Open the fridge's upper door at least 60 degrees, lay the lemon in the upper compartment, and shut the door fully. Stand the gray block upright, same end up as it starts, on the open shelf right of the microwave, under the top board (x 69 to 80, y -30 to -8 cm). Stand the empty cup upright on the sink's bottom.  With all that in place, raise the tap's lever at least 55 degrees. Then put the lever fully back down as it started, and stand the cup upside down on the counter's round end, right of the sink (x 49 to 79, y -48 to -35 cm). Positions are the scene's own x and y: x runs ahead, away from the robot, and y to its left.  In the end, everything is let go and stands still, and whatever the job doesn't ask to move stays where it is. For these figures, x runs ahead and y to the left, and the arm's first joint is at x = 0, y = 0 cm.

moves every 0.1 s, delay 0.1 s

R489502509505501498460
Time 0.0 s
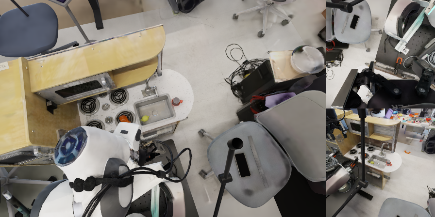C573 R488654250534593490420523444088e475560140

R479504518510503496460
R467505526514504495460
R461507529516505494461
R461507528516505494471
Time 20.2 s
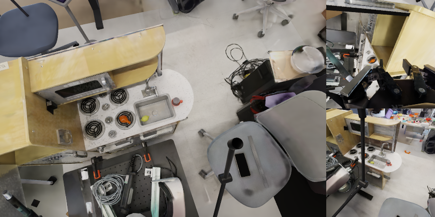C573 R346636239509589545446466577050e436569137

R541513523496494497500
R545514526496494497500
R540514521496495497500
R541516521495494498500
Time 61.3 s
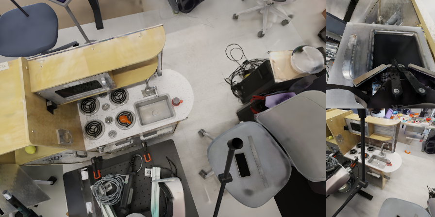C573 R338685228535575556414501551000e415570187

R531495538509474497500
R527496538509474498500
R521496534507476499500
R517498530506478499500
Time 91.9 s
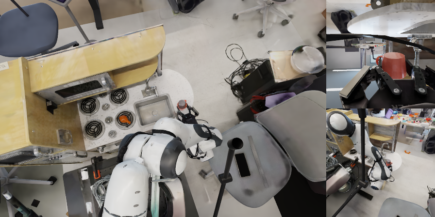C573 R525747335463518591408501462055e489633256

R502529495508490505490
R500526497506492504490
R499522497504493503490
R499520497504494503490
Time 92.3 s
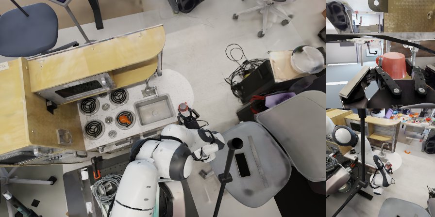C573 R526753334457509590410501457055e495645253

R500519496503494503490
R500519495503495503490
R500518493503495503490
R500515493503496503490
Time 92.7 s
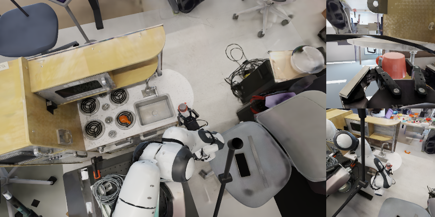C573 R526756334456507589411501455055e497650251

R500513494502496503490
R500510494502496502490
R499509495501496502490
R499508494501496502490
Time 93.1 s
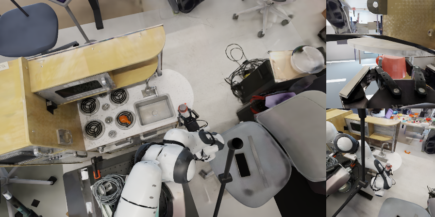C573 R527757334455505589411501455055e498653250

R499508494501497502490
R499508494500497502490
R499506495500497502490
R499503498
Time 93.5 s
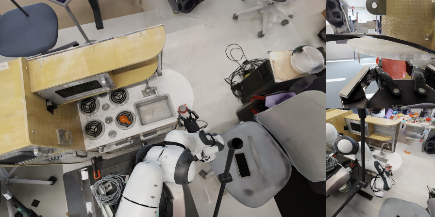C573 R526759332454504589411501454055e499655249

hold
R500498502
R500498502
hold
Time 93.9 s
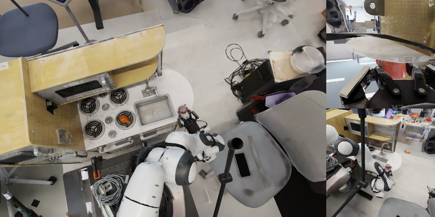C573 R526759332452503588412500452055e500657248

hold
hold
hold
R499500499499501499517
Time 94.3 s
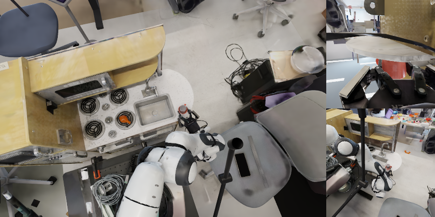C573 R527759332452503587412500452055e500657248

R499500499499501499517
R499500499499501499517
R500500499499501499509
hold
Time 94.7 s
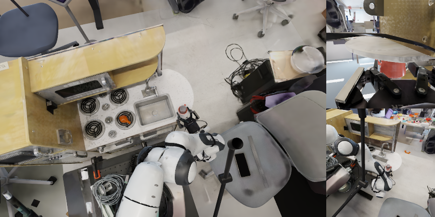C573 R526760332451503587413500451072e499657248

R502498501
R502498502
R502498502
R501499502
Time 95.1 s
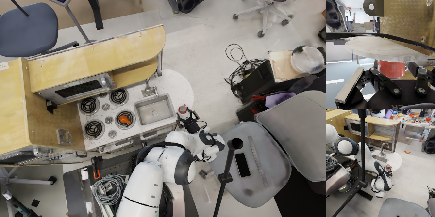C573 R526760332451504587413500451072e499657248

hold
hold
hold
R501501501
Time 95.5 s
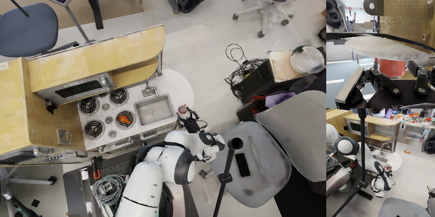C573 R526759332452504587413500452072e499656249

R505491494498501498500
R508481487495501497500
R510470483489502494500
R509462481484501491500
R505459482479501490500
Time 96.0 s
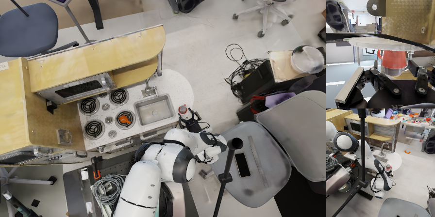C573 R529756329454510588412501453072e497649251

R502459483476502490500
R499461484476503491500e447431516
R498464484476503492500e445440510
R497470485479503493500
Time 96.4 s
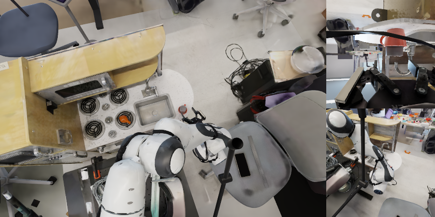C573 R532745326458534584411503454072e486631257

R498475487481503494500
R499480489484502495500
R501482491486502496500
R502487494490501498500
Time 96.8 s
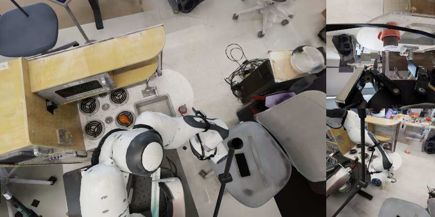C573 R531738323464552577410503456072e472620258

R502491498494501500500
R502495500496500501500
R503497501498500502500
R503497502
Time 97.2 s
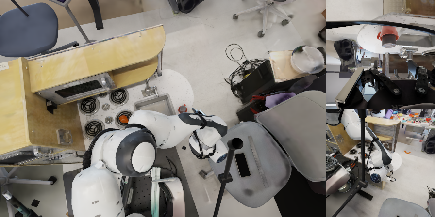C573 R531736322466557575410502457072e468616257

R503496503
R503496503
R503497504
R502498504
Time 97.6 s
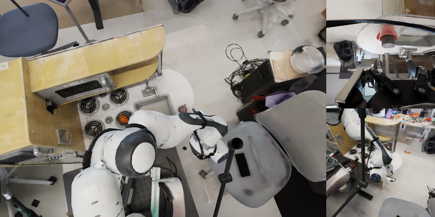C573 R531736321465558574410501457072e469616257

R502500503
R501501502
R500502501
R499502501
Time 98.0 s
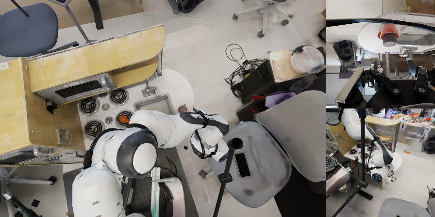C573 R532735322465558574410500457072e469615257

R499503500
R499503500
R499502500
hold
hold
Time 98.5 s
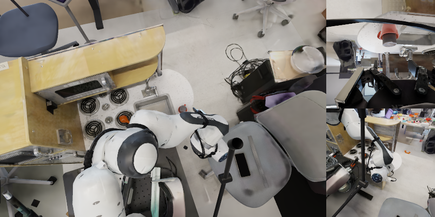C573 R532735322464557574410500457072e470616257

hold
R498515505500500500492
R495528510500500500492
R495527509500500499494
R495531512
R497530514
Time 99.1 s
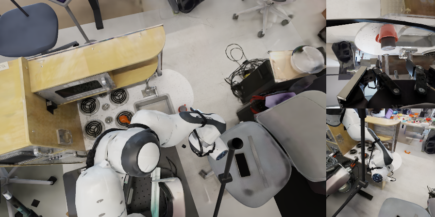C573 R529740324464558573410499456064e471618258

R498528515
R499526514
R500522512
R501519510
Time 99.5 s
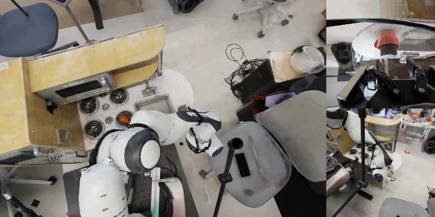C573 R527747328464558573410499456064e471622258

R501516509
R501514508
R501513507
R501513507
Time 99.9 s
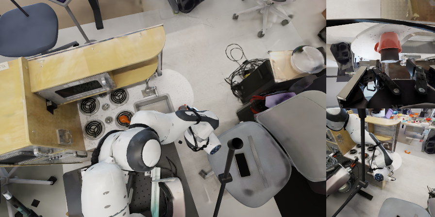C573 R526750330464558573410500456064e471625259

R501513507
R502511505
R503509503
R503507502
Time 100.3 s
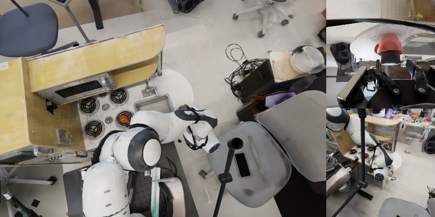C573 R525752332464558573411500455064e471627259

R504506501
R502506500
R501504500
R500502500
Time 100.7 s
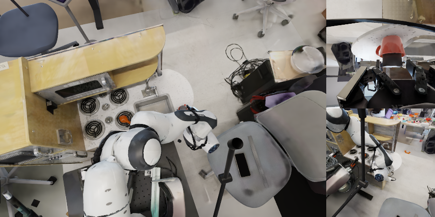C573 R526753332465557574410500457064e471629259

hold
hold
hold
hold
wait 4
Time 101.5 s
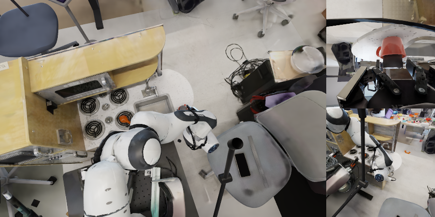C573 R526754332465557574410501457064e471629259

hold
R500500498
R500500498
R500500498499500500460
R500500498500500500460
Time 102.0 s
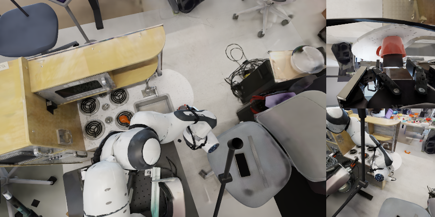C573 R526753332465558574410501457063e471629259

R499500499500500500460
R499500499500500501468
R499499500500500501478
R499499500500500500487
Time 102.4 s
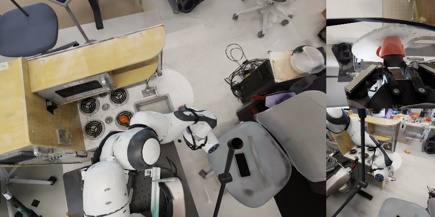C573 R527753332465558574410500457033e470629259

R499496500500500500486
R499493500500500500486
R499488500
R499484500
R499485500
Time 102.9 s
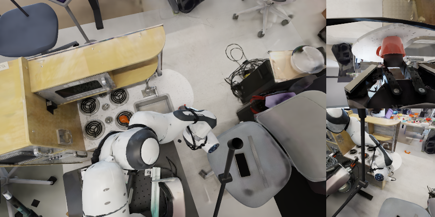C573 R527753332465558573410501457034e470629259

R498487500
R498489500
R498491500
R498492500
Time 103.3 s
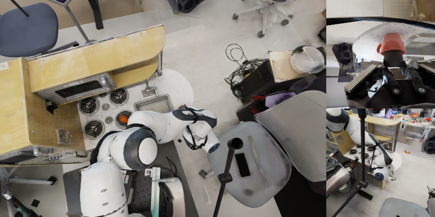C573 R527751332466559574410501457034e469628259

R498495500
R498497500
R498499500
hold
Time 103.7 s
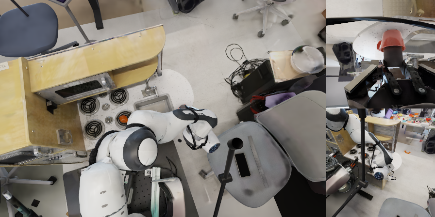C573 R527749332466558574410501457034e469626259

hold
hold
hold
hold
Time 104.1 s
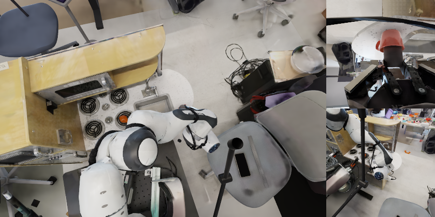C573 R526749332465558573410500457034e469626259

hold
hold
hold
hold
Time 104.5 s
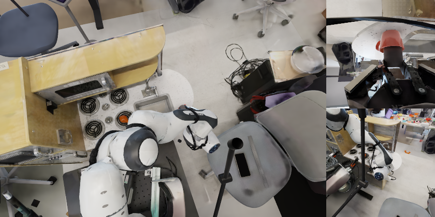C573 R526749332465558574410500457034e469626259

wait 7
R500493499
R500484499
R498470500
R496458498
R489443497500502500490
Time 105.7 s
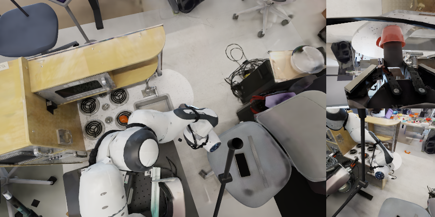C573 R526746333464557574410500456034e469623258

R480432495499503500490
R468426494498505501490
R459425493498506501490
R452428492498508501490
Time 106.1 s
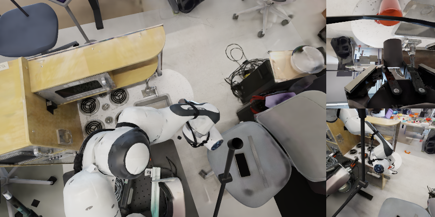C573 R522728335464556575410502456034e463610255

R447432491497509501490
R443437490497510501490
R441440490497511501490
R439443493498511502490
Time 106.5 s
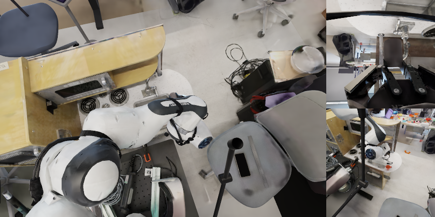C573 R509711336468557576409502460034e451594247

R438444497499512502490
R446453502500511503490
R453461506500511503490
R461469508500511503490
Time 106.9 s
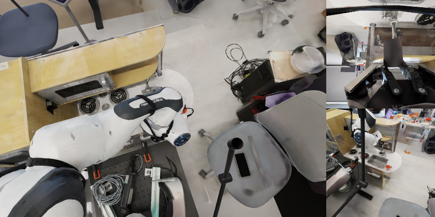C573 R490696338473558577406503465034e441578233

R476478506500510502490
R478484512500509502490
R477488521500509501490
R474489529500509501490
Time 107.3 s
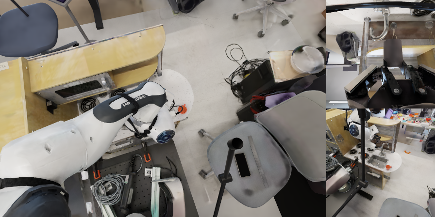C573 R478689341476558578405501470034e438573225

R477493525500508501490
R477498529500508500490
R478504533499509500490
R477507538499509500490
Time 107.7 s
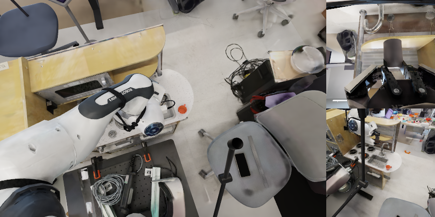C573 R470685348478557579404500473034e435574225

R483509531499508499490
R486512530499507499490
R490513528499507499490
R492512528499506499490
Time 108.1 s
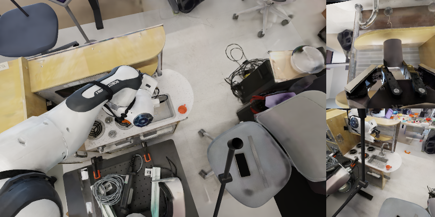C573 R463686356480557580403500476034e431579227

R493511526499506500490
R496510520499506500490
R498512516499506500490
R499513513499505500490
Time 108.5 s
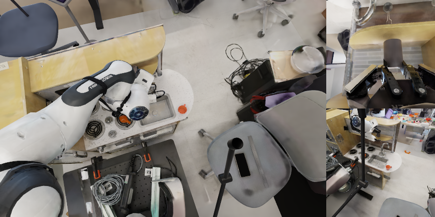C573 R460687362481557580403500477033e429583230

R499514511499505500490
R499514510500505500490
R499514510500505500490
R499514510500505500490
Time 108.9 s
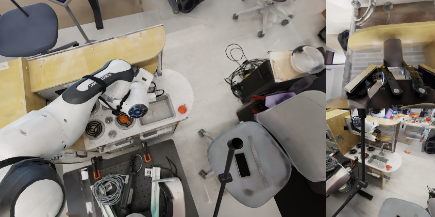C573 R460689364482557580403500477033e429585232

R499514510499505500490
R499511508499505500490
R500509507500505500490
R500507505500504500490
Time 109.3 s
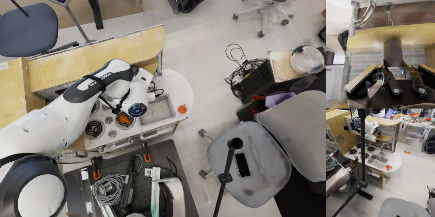C573 R459691366482558580403501478033e428588233

R500506504500504500490
R500506503500504500490
R500506503500504500490
R500506503499504500490
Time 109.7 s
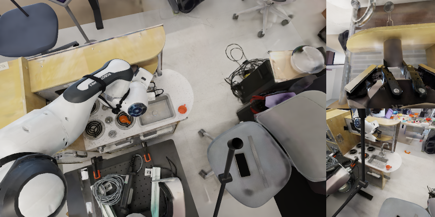C573 R459691366483557580402501479033e427589234

R499505502
R498502501
R498502499
R500502498
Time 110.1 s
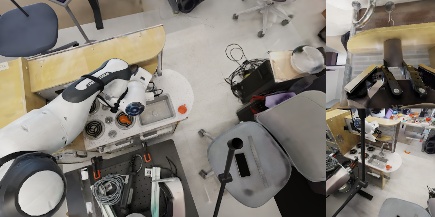C573 R459692368485558580402500482033e426591234

R501502498
R501502498
R501501498
R501501498
R501501498
R501501498
R501501498
R501501498500499500539
R501501498500499500539
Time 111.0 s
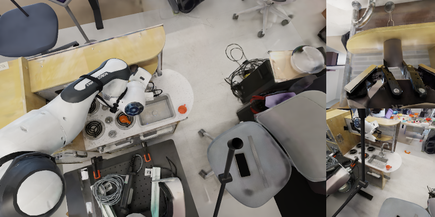C573 R459692368486558580402501482034e426591234

R501501498500499500538
R499498499501499501529
R497494501501499501519
R496492502502499501511
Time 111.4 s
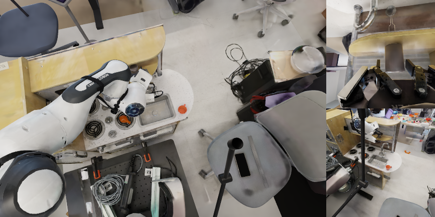C573 R460695366486559580402501482066e425592234

R500487490
R503482477500499501500
R509480463498500502500
R512478454497499502500
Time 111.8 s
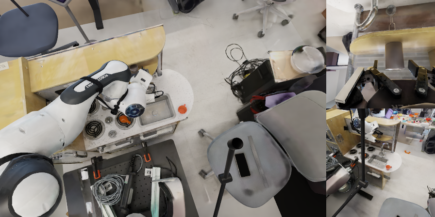C573 R461693365487559580402502482072e425590233

R512479452496498502500
R516484451494498503500
R519490452491497503500
R522495453490497504500
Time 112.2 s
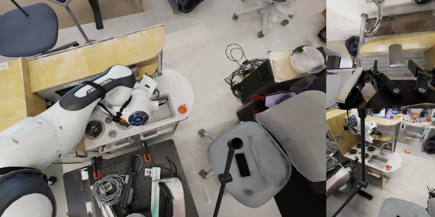C573 R467689353487563577401501483072e428581227

R526501458488499504500
R530505463487501505500
R533509468486503504500
R535512474486504504500
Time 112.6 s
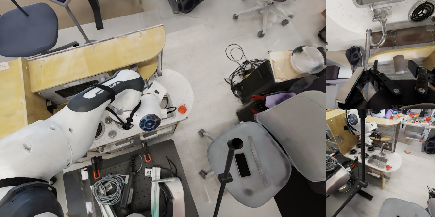C573 R475691342486571569402497482072e434574225

R535516478486505503500
R535518482486506502500
R535521485486506502500
R536524488486506502500
